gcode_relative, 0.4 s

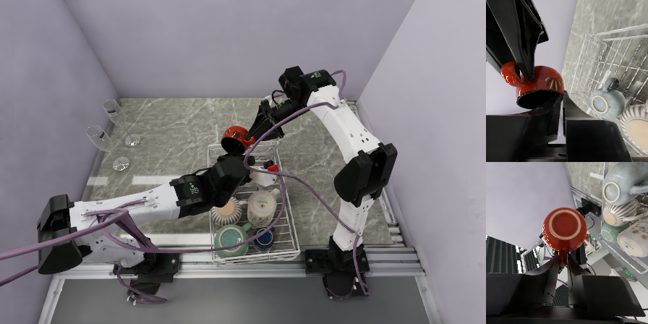R 274 -21 328, -27 87 -42, -33 -49 -81, 14. L 260 15 267, 84 -41 -35, -47 -23 -85, 7. Camera -119 10 854, 51 -2 -86, -1 -100 1

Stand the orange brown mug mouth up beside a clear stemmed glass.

T1 G91 G1 X0.2 Y0.1 Z-0.4 A0.0 B0.0 C0.0 S41.2
T2 G91 G1 X-1.5 Y1.4 Z1.7 A-0.5 B-0.2 C0.1 S0.0
